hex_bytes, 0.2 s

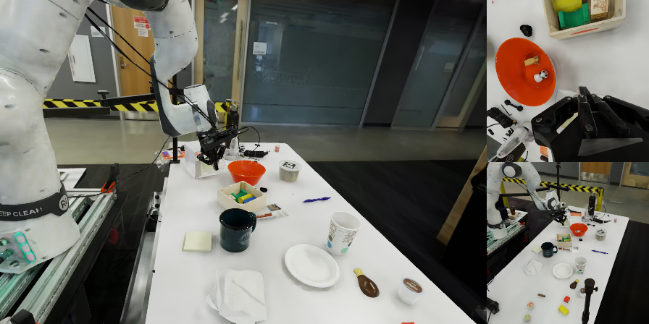R -77 437 910, 25 95 17, -78 30 -55, 0. Camera 531, 4 40 91, 100 -9 0

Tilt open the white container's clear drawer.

84381E863800800800FFA
